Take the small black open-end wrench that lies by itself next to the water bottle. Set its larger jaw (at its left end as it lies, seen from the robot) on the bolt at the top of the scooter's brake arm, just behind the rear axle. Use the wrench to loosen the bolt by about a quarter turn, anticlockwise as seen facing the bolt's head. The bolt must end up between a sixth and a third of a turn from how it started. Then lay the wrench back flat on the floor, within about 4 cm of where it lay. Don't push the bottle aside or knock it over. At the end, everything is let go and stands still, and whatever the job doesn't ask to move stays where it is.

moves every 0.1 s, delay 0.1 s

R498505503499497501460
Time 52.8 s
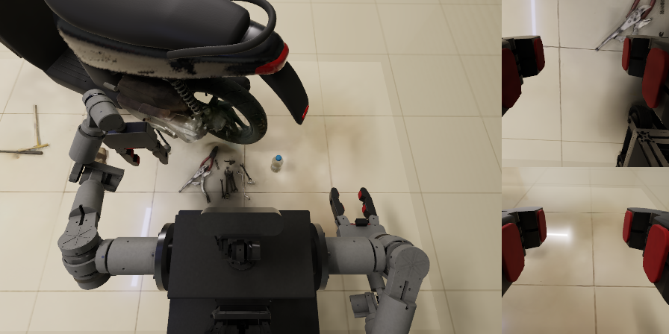C569 R611782327500537593600500500106e587694180 L393773362501600500600499501106e362710324

R494506507499494502460
R492508508499493503460
R492508508498492503460
R493505507499494502496e522511502
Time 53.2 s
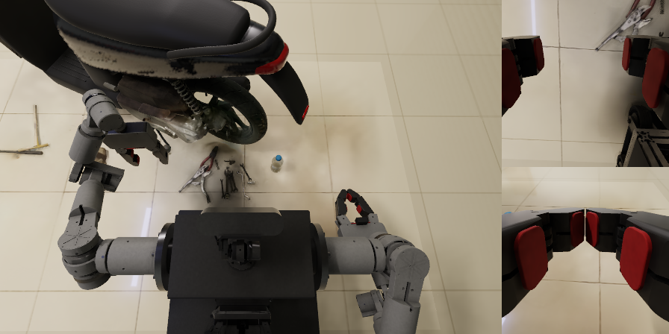C569 R610786328492540591600503507019e596697179 L393773362501600500600499501106e362710324

R493506507499494502477e520512503
R492507508499493503500
R491508509498492503500
R491508509498492503500
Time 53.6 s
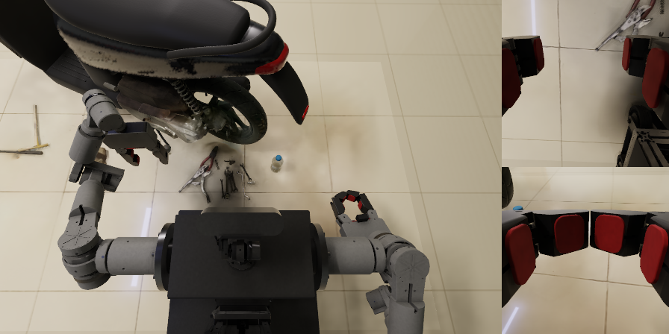C569 R608790330483542589599507515001e608701181 L393773362501600500600499501106e362710324

R492506507499494502500
R492505507499494502500
R490506508498493503500
R490507509498493503500
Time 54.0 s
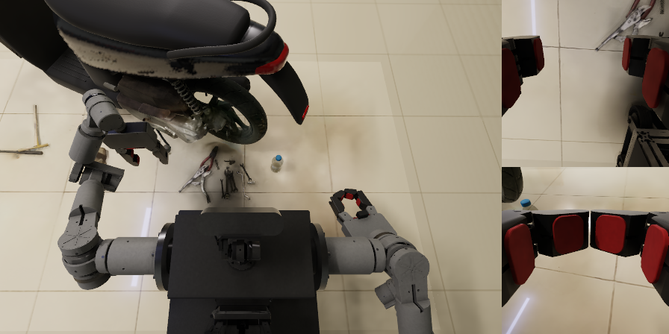C569 R606795333474544586597511523001e622704185 L393773362501600500600499501106e362710324

R490508508498493503500
R491505507498494502500
R491505507498494502500
R490506507497493503500
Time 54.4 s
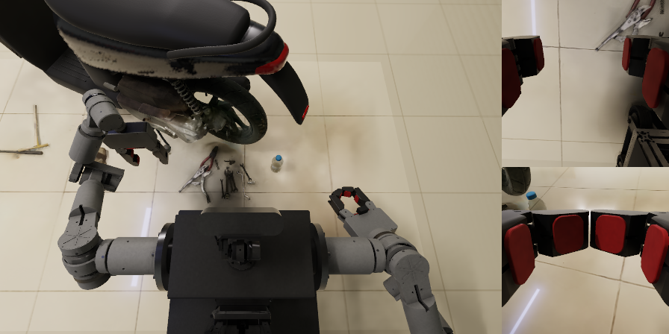C569 R605799336466547582594515530001e635705191 L393773362501600500600499501106e362710324

R489507508497492503500
R489507508497492502500
R491505506498494502500
R490505506497494502500
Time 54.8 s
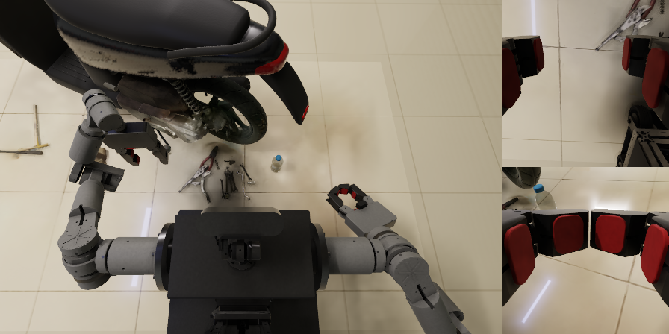C569 R603802339457549576590519538001e648706201 L393773362501600500600499501106e362710324

R488506508496494502500
R488506508496493502500
R488506508496492502500
R491504506497494501500
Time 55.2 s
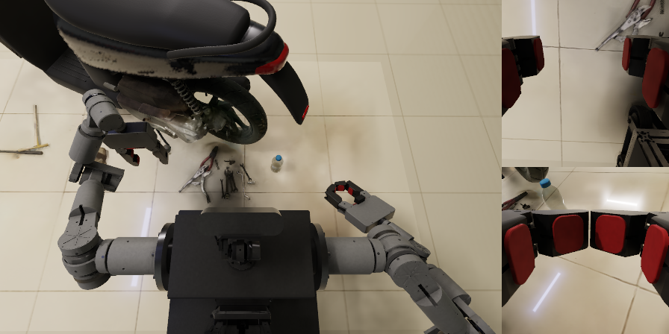C569 R600806343450553569586524544001e658706211 L393773362501600500600499501106e362710324

R489503506497495501500
R486505506496494501500
R486505507495493501500
R487505507495493501500
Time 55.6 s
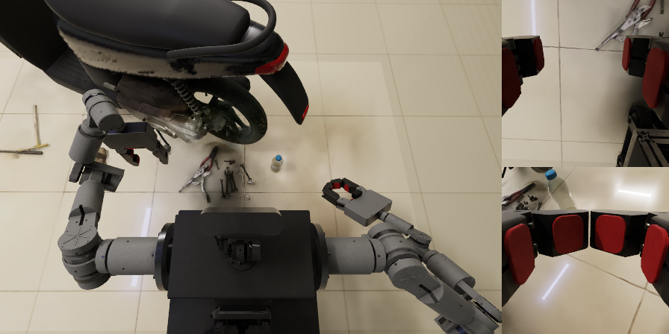C569 R596809346444556561583529549001e665705223 L393773362501600500600499501106e362710324

R489503505496495501500
R488503504496495501500
R485504504495495500500
R485504506495494500500
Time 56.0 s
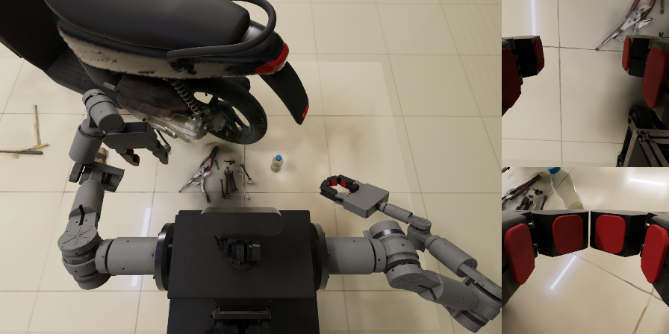C569 R593811349440559554579533552001e670704235 L393773362501600500600499501106e362710324

R485505506495494500500
R487504505496495500500
R486503504496496499500
R483503503496496498500
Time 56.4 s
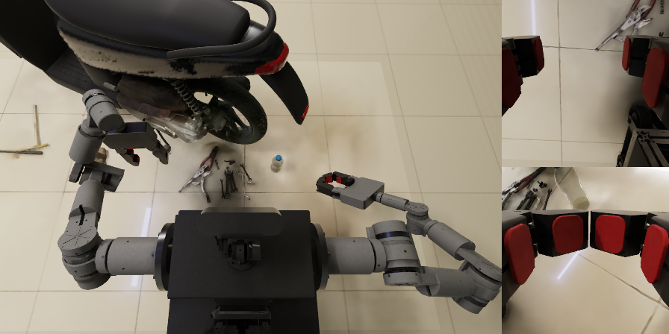C569 R589813352438563546576536554001e672704246 L393773362501600500600499501106e362710324

R483503503496496498500
R484504502495496499500
R484504503495496499500
R483504503496496498500
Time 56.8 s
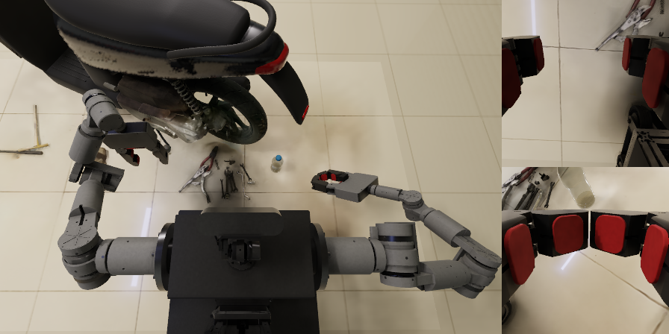C569 R583814355437567539575538554001e672705255 L393773362501600500600499501106e362710324

R488502500498497499500
R488503499498498499500
R484504498497498498500
R483504500497498497500
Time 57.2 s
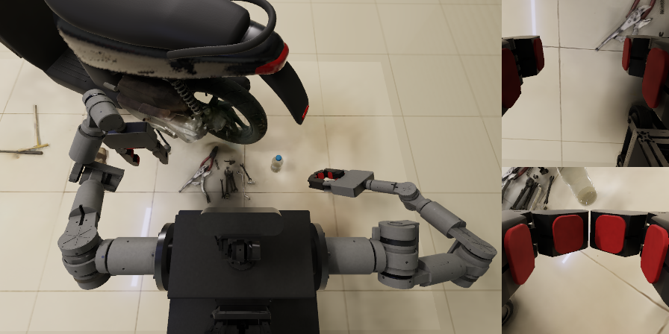C569 R579816356439571535575539554001e671706261 L393773362501600500600499501106e362710324

R483504500497498497500
R484504500497498497500
R483505500497497498500
R483505500497497498500
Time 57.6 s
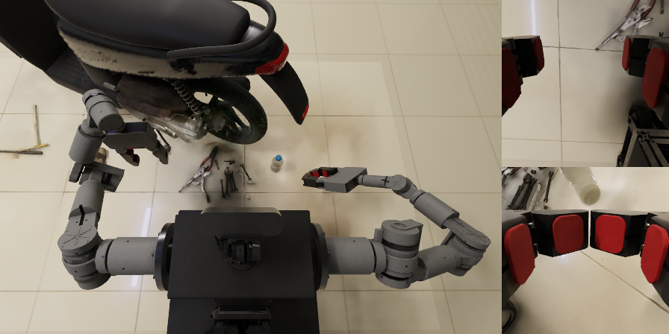C569 R573817358441574531576538553001e670707268 L393773362501600500600499501106e362710324

R487504498497498498500
R488504497498499498500
R486505497498499497500
R483505497498499497500
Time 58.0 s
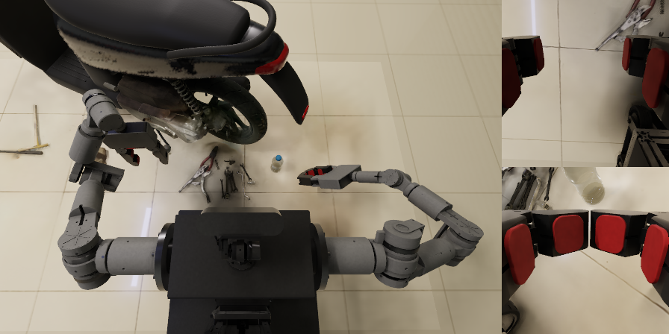C569 R569819359443577528577538552001e668709275 L393773362501600500600499501106e362710324

R484505498498499497500
R484506498498499497500
R484506498498499497500
R484506497498499497500
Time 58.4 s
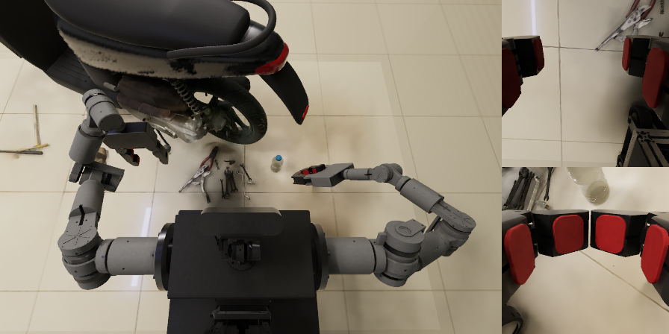C569 R563820361446580527578536551001e666710282 L393773362501600500600499501106e362710324

R489505497
R489505497499499498500
R486506496499500497500
R486507497499500497500
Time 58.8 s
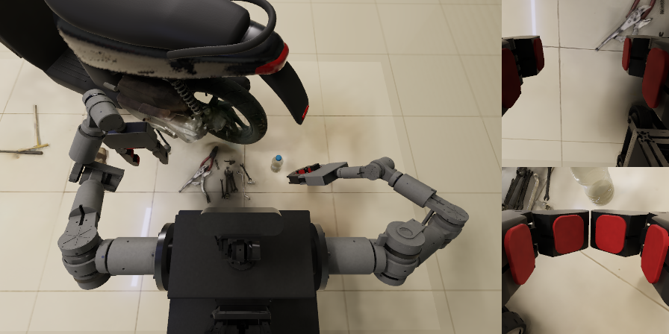C569 R558822361449582526580534549001e663711287 L393773362501600500600499501106e362710324

R485506496499500497500
R485506496498500497500
R485506497499500497500
R485506497499500497500
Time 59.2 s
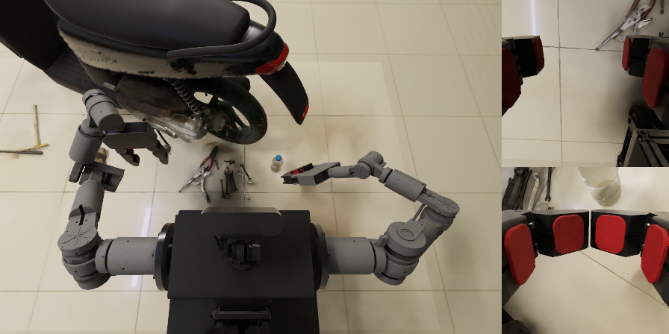C569 R552824361452584525582532547001e658713294 L393773362501600500600499501106e362710324

R490506496499499497500e489510508
R489505496499500497500e489512507
R487507495499501497500
R486507496500500497500
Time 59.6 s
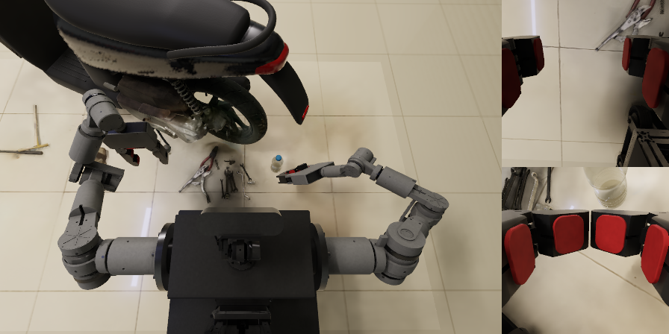C569 R547825362456586526584530546001e653716298 L393773362501600500600499501106e362710324

R486506496500500497500
R486507496499500496500
R485506496499500497500
R486506496500501497500e481513508
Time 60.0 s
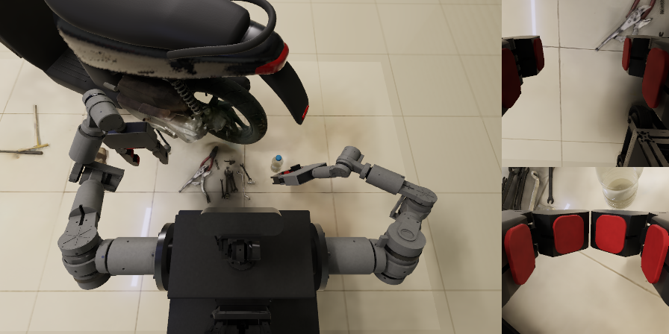C569 R540827361459588525586527544001e647719304 L393773362501600500600499501106e362710324

R491505496e486513503
R490505496500500497500
R488506495500501497500
R486506495500501497500
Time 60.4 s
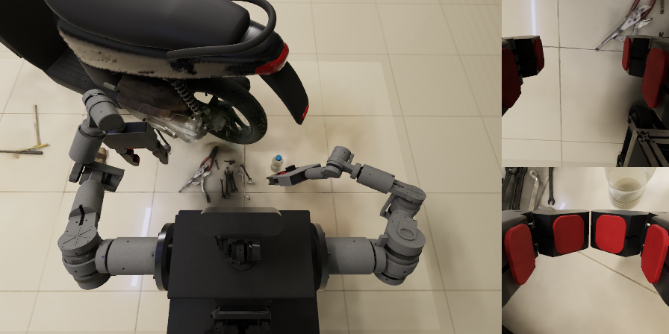C569 R537829361463589527588524541001e641723307 L393773362501600500600499501106e362710324

R486507495500501496500
R486506495501501496500e477513506
R486506496501501497500e477513504
R487507495500501497500
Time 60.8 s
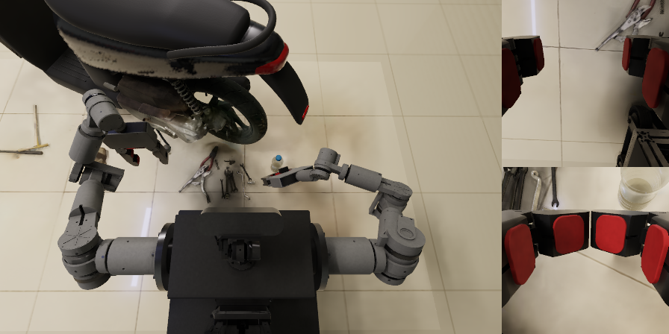C569 R531831361468590528590520539001e632726310 L393773362501600500600499501106e362710324

R491504495500501497500
R490504495501501497500
R488505496501501497500
R486506495501501497500
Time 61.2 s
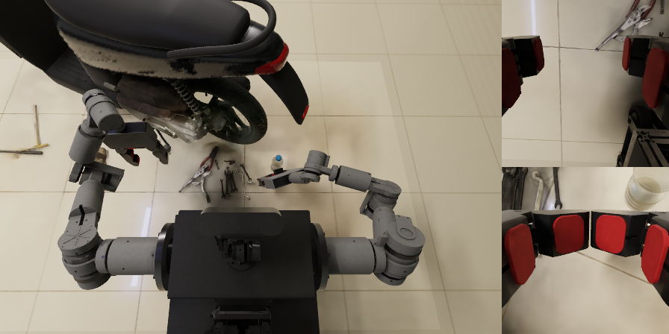C569 R526833360472591530592517536001e624729312 L393773362501600500600499501106e362710324

R486505495501502496500e474510502
R487505496501502496500e473510501
R486505495501501497500
R487505495501501497500
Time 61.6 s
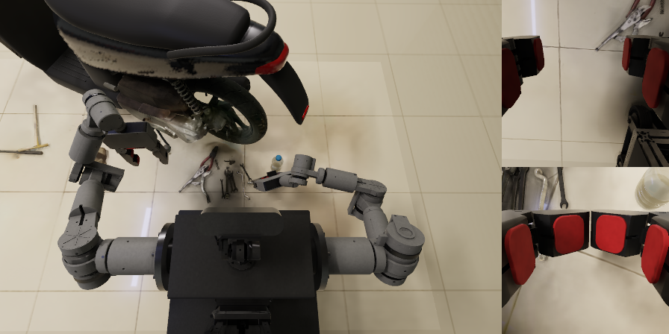C569 R520835359477592532594512533001e614732314 L393773362501600500600499501106e362710324

R491504496501501497500
R491504495501501497500
R491504496
R491503496501501498500
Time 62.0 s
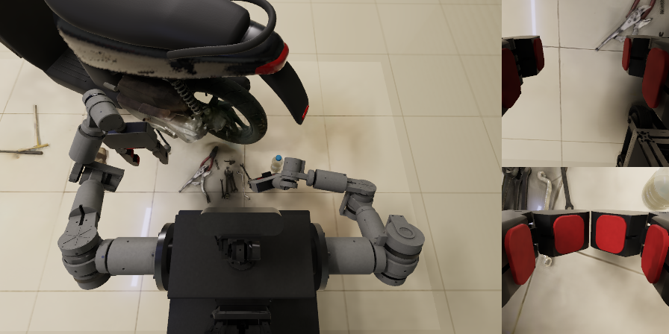C569 R516837358481592534595509531001e606733315 L393773362501600500600499501106e362710324

R493503496
R493503496501500498500
R494502496501500498500e485494505
R495502496501501498500e486493506
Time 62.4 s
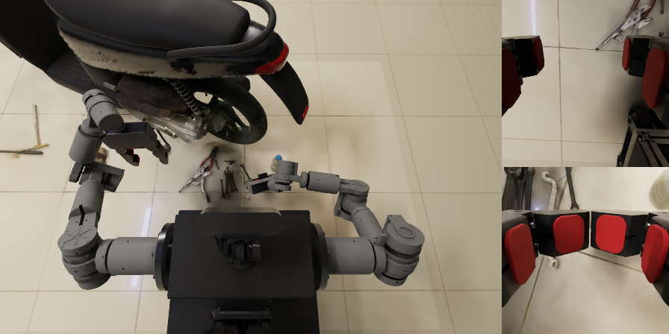C569 R513838358483592535596506529001e600733315 L393773362501600500600499501106e362710324

R495502497
R495502497501500498500
R496502498
R497501497
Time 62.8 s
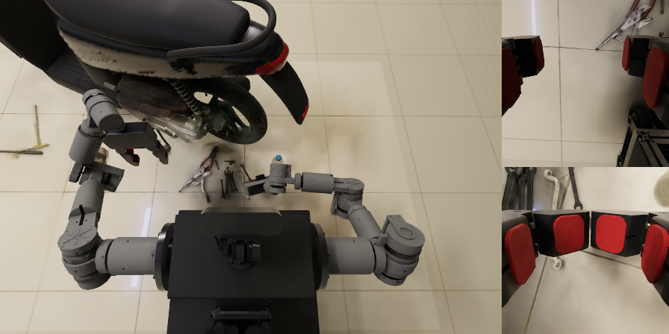C569 R511839357485592537596505527001e596732316 L393773362501600500600499501106e362710324

R497501497500500499500
R497501497e490494504
R497501497501500498500e491494504
R498501498
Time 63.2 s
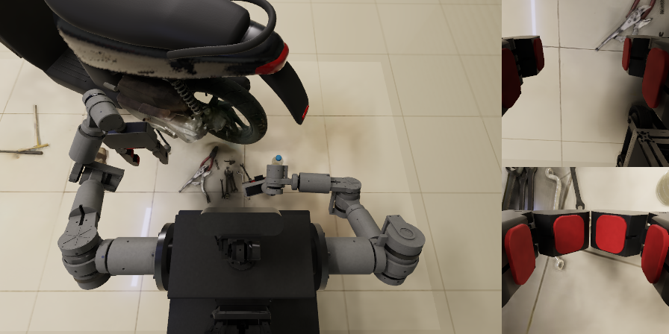C569 R510839356487592537596504526001e593731316 L393773362501600500600499501106e362710324

R497501498
R498502498
R498502498500500499500
R498501497
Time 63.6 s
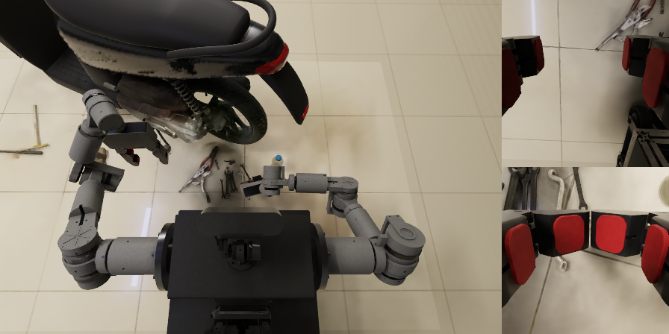C569 R508839357488592538597503526001e590730317 L393773362501600500600499501106e362710324

R497501497501500498500
R498501498e490495502
R497501497e493495503
R499501498
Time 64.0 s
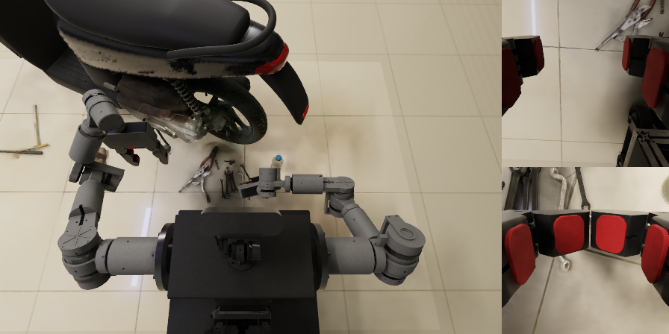C569 R507840355489592538597501525001e587730317 L393773362501600500600499501106e362710324

hold
hold
R501500498
R501500498
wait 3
R499501505500499500532
R497502511500499500532
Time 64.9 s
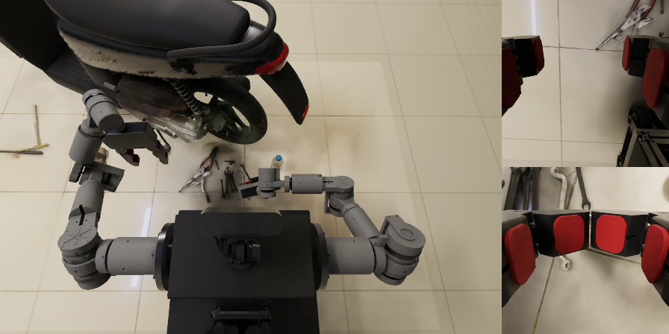C569 R507840356489592538597501525002e586729317 L393773362501600500600499501106e362710324

R496502514500498500530
R496502514
R496503514500498500500
R496503513500498500518
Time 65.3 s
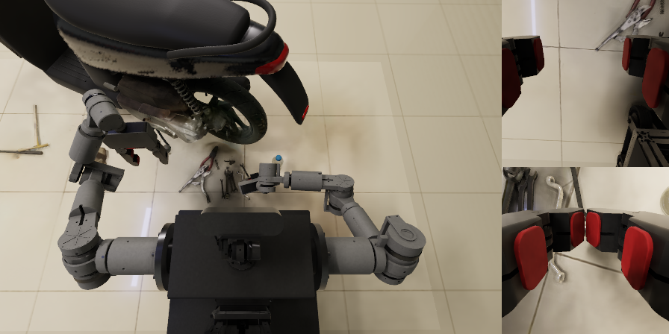C569 R506842362489592538596500528025e586728318 L393773362501600500600499501106e362710324

R498501508
R498501508500499500500
R497502511501498500522e500503498
R496502512e500504497
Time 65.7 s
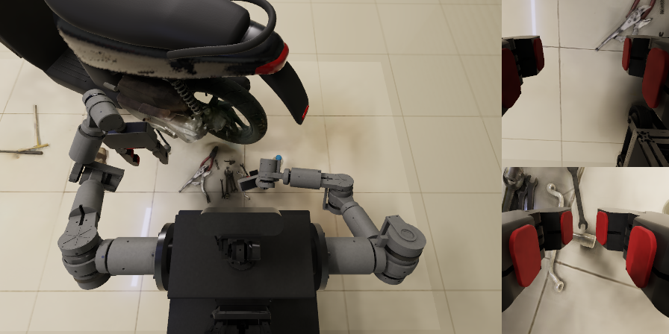C569 R505842366488592538595500530037e585727318 L393773362501600500600499501106e362710324

R497502511500498500500
R497502509500498500519
R497501509
R498501508
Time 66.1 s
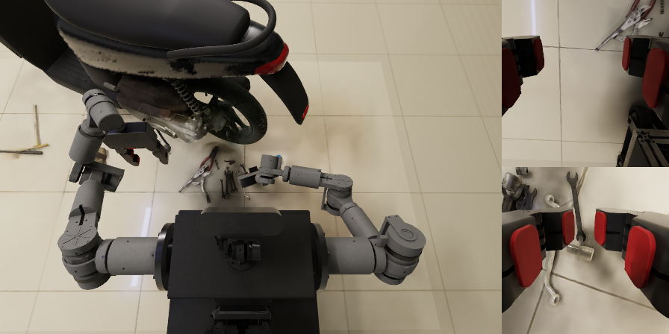C569 R504843370487592538595500532023e585728318 L393773362501600500600499501106e362710324

R498501507500499501517
R498501505
R498503502
R498505501500499500526
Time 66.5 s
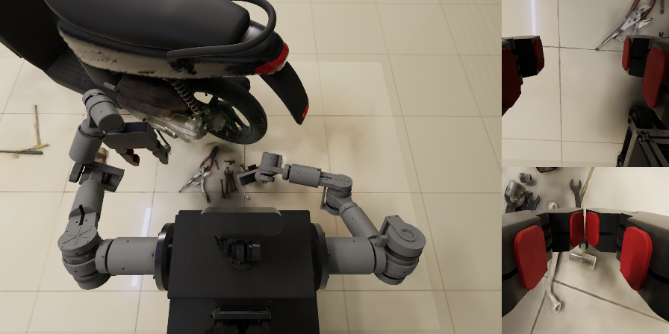C569 R503844373486591538594501533024e584728318 L393773362501600500600499501106e362710324

R498505501
R498504500e496505495
R498504500500500500523e496505495
R499504500
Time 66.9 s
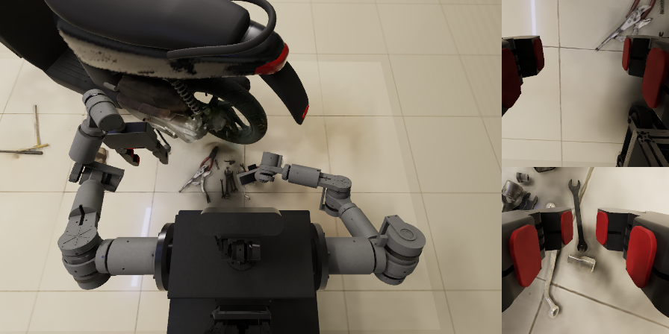C569 R503846373486591538594501533037e584728317 L393773362501600500600499501106e362710324

R499503500
R498503500500500500524
R499503500
R499503500
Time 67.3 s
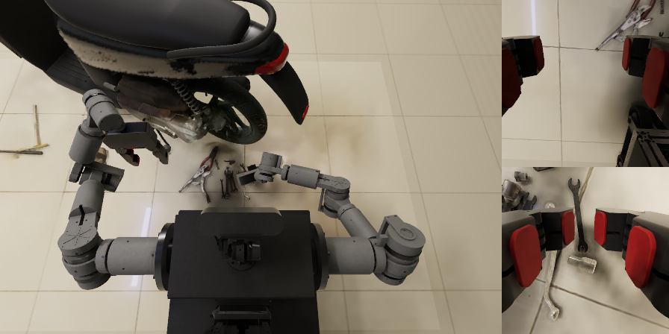C569 R502847374486591538594501533022e583729316 L393773362501600500600499501106e362710324

R499503500500500500525
R498503500
R498503500
R499503500500500500525
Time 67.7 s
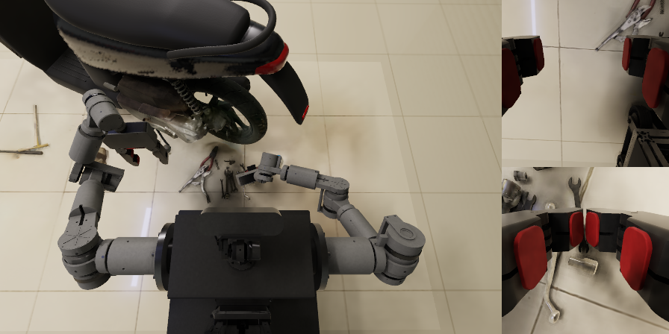C569 R502848374486591538595501533025e582729316 L393773362501600500600499501106e362710324

R499503501
R499503500
R499502500500500500520
hold
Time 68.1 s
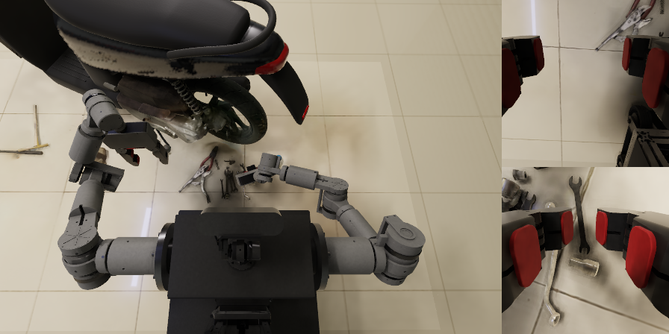C569 R501849374486591538595501532034e581730315 L393773362501600500600499501106e362710324

R499500500500500500508
R500500500500500500516
hold
R500500500500500500510
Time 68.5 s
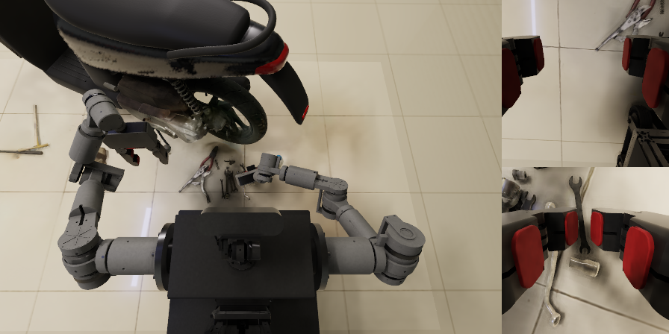C569 R501849374486591538595501532028e581730315 L393773362501600500600499501106e362710324

R500500500500500500508
hold
R500500500500500500511
hold
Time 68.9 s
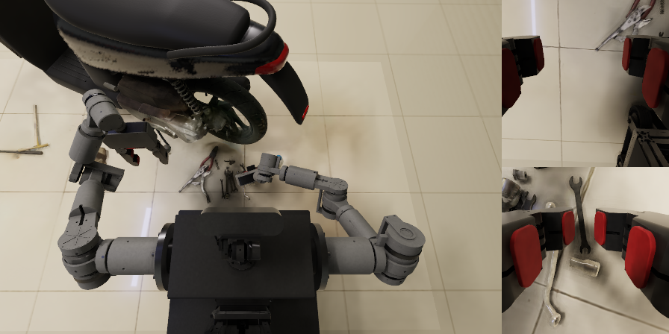C569 R501849374486591538595501532036e581730315 L393773362501600500600499501106e362710324

hold
R500500500500500500513
hold
hold
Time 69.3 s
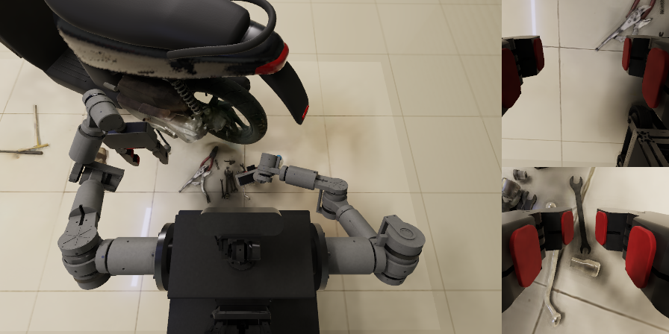C569 R501849374486591538595501532028e581730315 L393773362501600500600499501106e362710324

R500500500500499500513
hold
hold
R499500500500500500514
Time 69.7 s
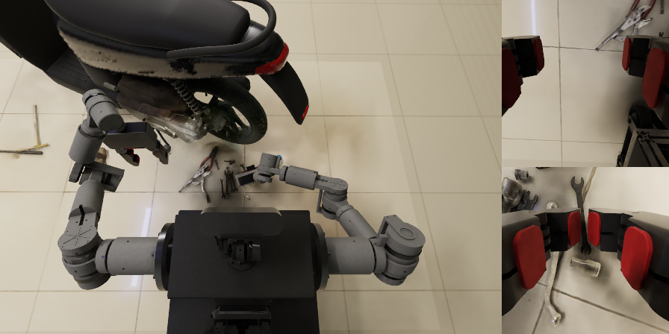C569 R501849374486591538594501533027e581730315 L393773362501600500600499501106e362710324

hold
hold
R500500500500500500516
hold
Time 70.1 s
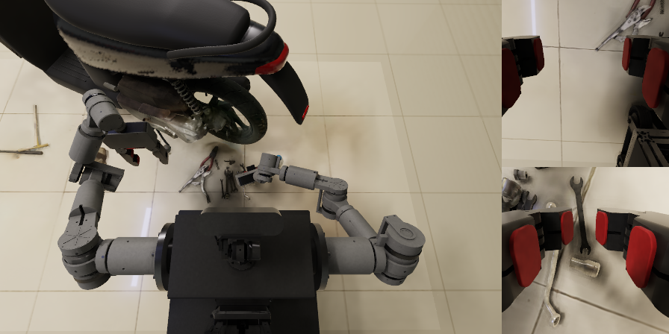C569 R501849374486591538594501533038e581730315 L393773362501600500600499501106e362710324

hold
R500500500500500500517
hold
hold
